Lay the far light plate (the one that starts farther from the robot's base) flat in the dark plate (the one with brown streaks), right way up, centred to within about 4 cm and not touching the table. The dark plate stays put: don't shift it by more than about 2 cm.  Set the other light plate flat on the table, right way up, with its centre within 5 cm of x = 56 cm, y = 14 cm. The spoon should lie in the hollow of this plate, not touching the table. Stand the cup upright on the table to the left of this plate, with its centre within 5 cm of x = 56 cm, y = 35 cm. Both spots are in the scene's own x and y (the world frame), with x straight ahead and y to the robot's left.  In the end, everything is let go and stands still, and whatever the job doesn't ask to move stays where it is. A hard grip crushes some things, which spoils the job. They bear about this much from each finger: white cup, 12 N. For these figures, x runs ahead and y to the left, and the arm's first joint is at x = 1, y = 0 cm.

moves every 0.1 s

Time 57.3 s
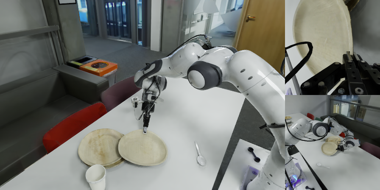C531 R502676433486566426494574567006e563564399

R494503500498506501495
R494502500498506501495
R493502501498506501495
R493502500498506501495
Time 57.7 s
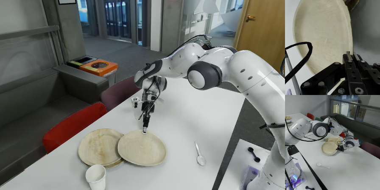C531 R501676433484565426494574567006e563564399

R495502500498505500495
R498502500498504500495
hold
hold
